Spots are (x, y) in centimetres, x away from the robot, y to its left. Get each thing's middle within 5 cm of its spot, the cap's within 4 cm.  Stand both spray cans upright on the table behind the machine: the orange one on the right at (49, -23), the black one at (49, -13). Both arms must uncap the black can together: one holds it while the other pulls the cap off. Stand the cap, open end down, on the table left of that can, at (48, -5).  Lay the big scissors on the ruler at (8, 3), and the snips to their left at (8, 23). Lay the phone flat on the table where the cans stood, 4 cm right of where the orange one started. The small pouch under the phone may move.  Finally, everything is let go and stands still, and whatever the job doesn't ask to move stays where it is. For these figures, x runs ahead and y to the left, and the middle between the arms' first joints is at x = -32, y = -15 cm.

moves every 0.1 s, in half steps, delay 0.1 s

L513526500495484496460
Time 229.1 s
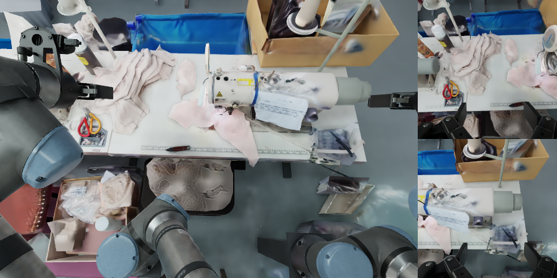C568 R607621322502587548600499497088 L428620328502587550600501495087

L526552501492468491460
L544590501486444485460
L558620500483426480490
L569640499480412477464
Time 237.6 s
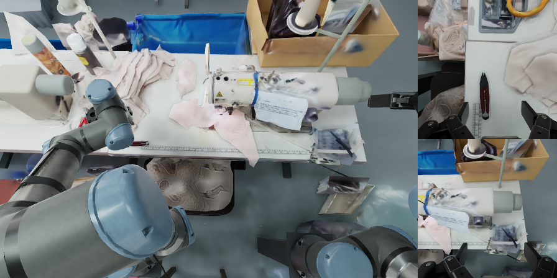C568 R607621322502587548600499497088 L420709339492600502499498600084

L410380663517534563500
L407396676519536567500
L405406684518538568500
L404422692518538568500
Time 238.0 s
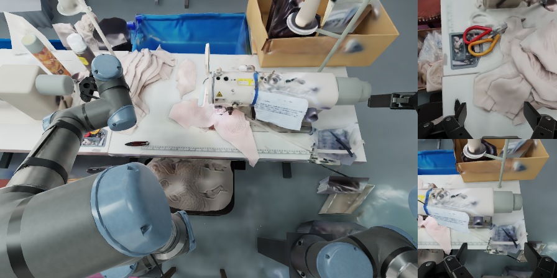C568 R607621322502587548600499497088 L409694358469594511515493599087

L406434696519538569500
L406450701519538569500
L409464704519538569500
L409474704518538568500
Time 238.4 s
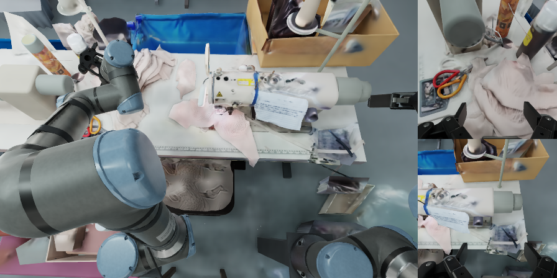C568 R607621322502587548600499497088 L397685381446580525533492594087

L411480705518536568500
L406496689514532560500
L403512675514526551500
L408528637508518536500
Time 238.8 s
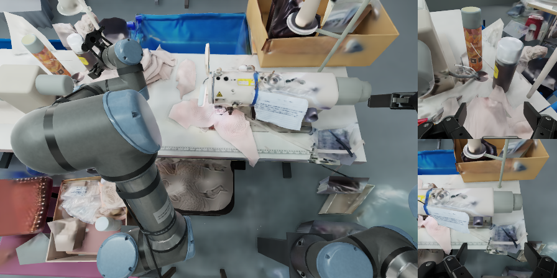C568 R607621322502587548600499497088 L386682406432561540548497588087

L412540606506512524500
L436534569504508514500
L458526540502504507500
L476518522
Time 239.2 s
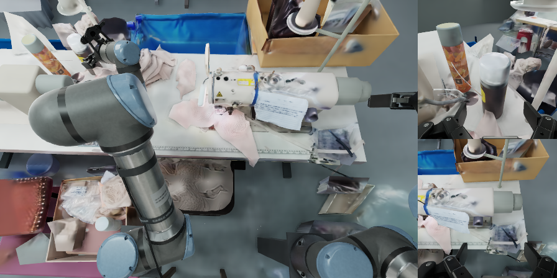C568 R607621322502587548600499497088 L375685420427551546554500584087

L488512511
L495508506
L497506503
L500504503
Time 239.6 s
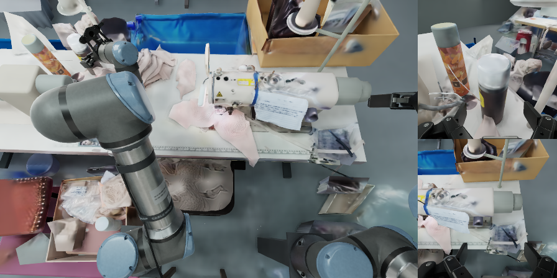C568 R607621322502587548600499497088 L373686422427550547554500584087

hold
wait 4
L484512510
L469524521
L451536532
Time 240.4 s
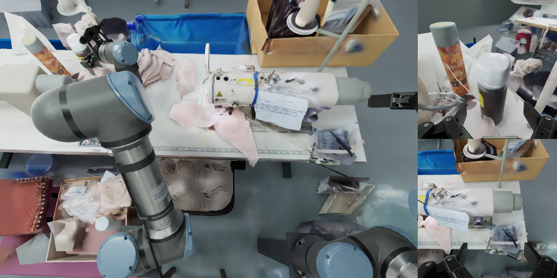C568 R607621322502587548600499497088 L373687422427550547554500584087

L439542537
L436544540
L438544539
L443538535
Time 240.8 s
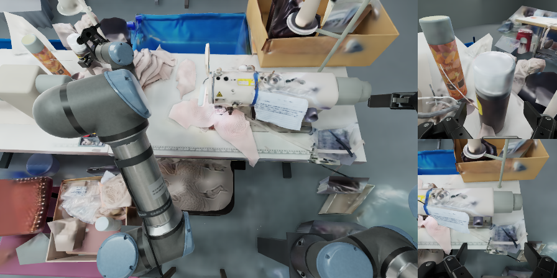C568 R607621322502587548600499497088 L367692427427550547554500584087

L450534531
L463524521
L475516513
L485510508
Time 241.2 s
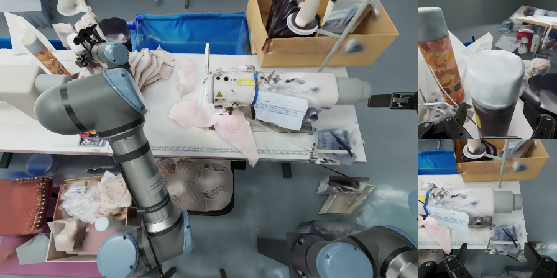C568 R607621322502587548600499497088 L361696430427550547554500584087

L492504503
L496502502
hold
hold
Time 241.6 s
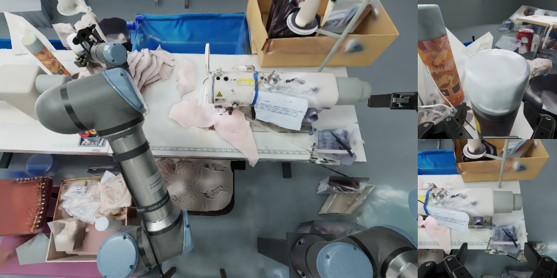C568 R607621322502587548600499497088 L359697431427550547554500584087

hold
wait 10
L500500500500500500460
L500500500500500500460
L500500500500500500460
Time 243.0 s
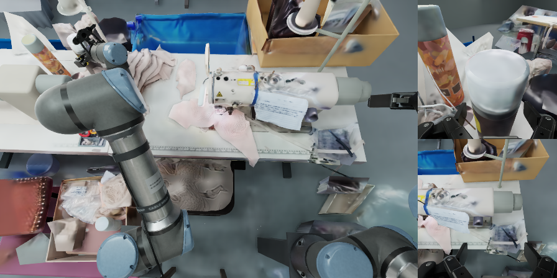C568 R607621322502587548600499497088 L359697431427550547554500584087

hold
L500498500500500500460
L500498500500500500460
L493466508500500500460
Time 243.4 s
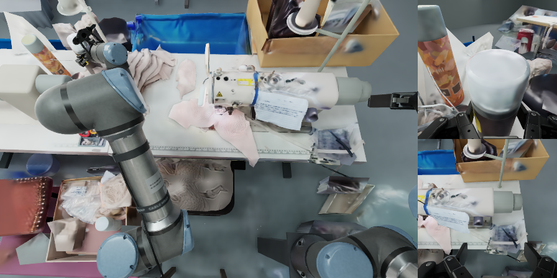C568 R607621322502587548600499497088 L359697431427550547554500584065

L488434514500500500460
L490388494500496500490
L492354469500494500490
R472500521502490501500 L508356414500488500490
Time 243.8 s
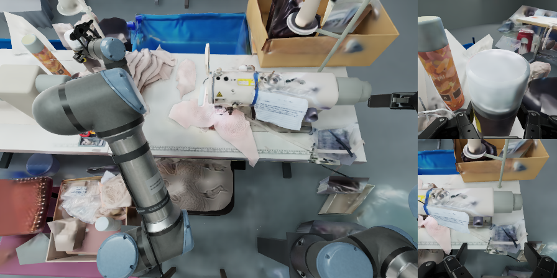C568 R607621322502587548600499497088 L359691432427550547554501584065

R444500541503480503500 L524370368500484500490
R399500574505462504500 L555390341500494500490
R364500600509450505500 L581404329500504500490
R337500619510440506500 L615420364500534500490
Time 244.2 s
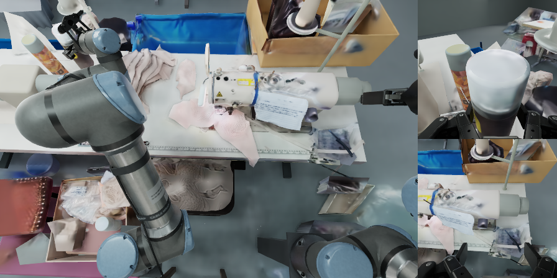C568 R601621326498587549600500504088 L361674419425550543550501586065

R323500630510434506500 L641434400502560501490
R313500635510430506500 L656450444502584501490
R309500636510430506500 L663460474502596501490
R308500638512428508500 L666466495502604501490
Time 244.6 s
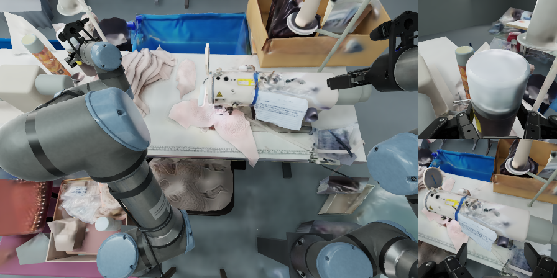C568 R581621341483585550595502530088 L377666406436551557567500574065

R306500639512428508500 L666470506502608501490
R306502639512428508500 L667472509502608501490
R305502638512428508500 L667474509502610501490
R305506635512428508500 L666478506502610501490
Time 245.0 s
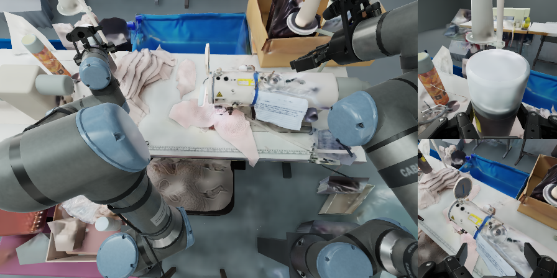C568 R555621360464581545580503560088 L399662407471551581594500533065

R302510633511426509500 L666482503502610501490
R300514629511426509500 L663488498503610500490
R300520626509424511500 L660492495503608500490
R298526619508424509500 L659498489501608498490
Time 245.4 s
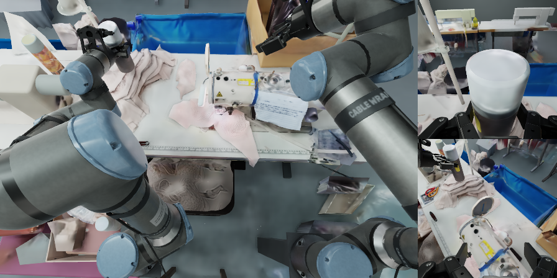C568 R534622374450579536561502579088 L417661407505551586600500494065

R296530615508422509500 L656498487504608498490
R295538609506422511500 L655502483503608497490
R294542605505420512500 L653506481503608497490
R295546598504422511500 L650510479503608497490
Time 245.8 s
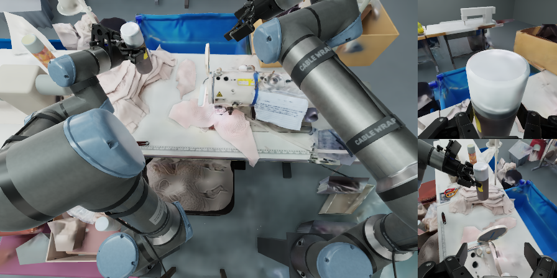C568 R510625388438576521533501594088 L436662406542551575587500450065

R297550592504422511500 L650510479503608497490
R322548579502430510500 L633508480503596497490
R345544564502440510500 L618508483503584497490
R393534542502458507500 L584504485503558497490
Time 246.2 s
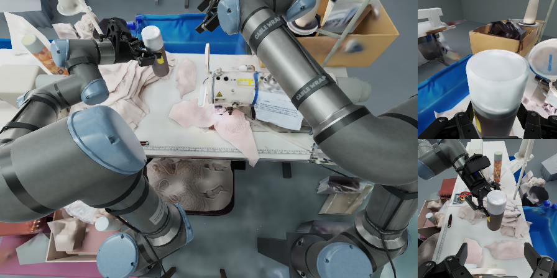C568 R486630399431573501502501600088 L453664404570551549557500418065

R431522525500474506500 L553502490503538497490
R463514513500486503500 L531500495503520497490
R481508507499492502500 L515500497501510498490
R490504502 L507500501
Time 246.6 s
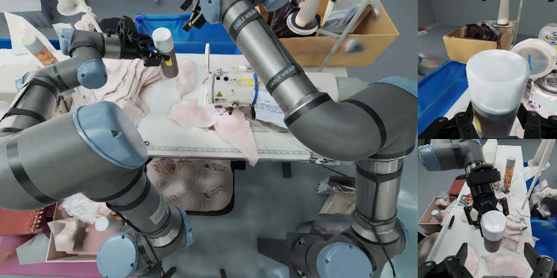C568 R476633403430571491488500599088 L461664402579550535540500409065

R496504502
hold
hold
hold
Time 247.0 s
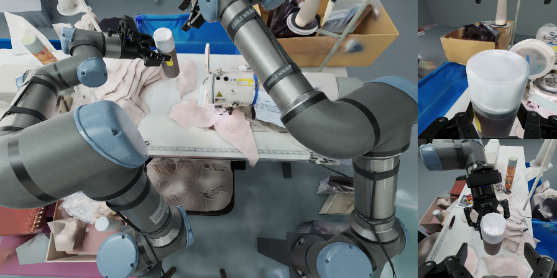C568 R475634403430571490486501599088 L462664402580550534539500408065

hold
hold
hold
R479524497
R454548495
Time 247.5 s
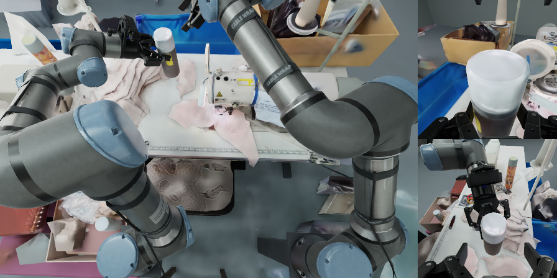C568 R475634404430571490486501599088 L462664402580550534539500408065

R433570492
R416588491
R418588491
R421582490
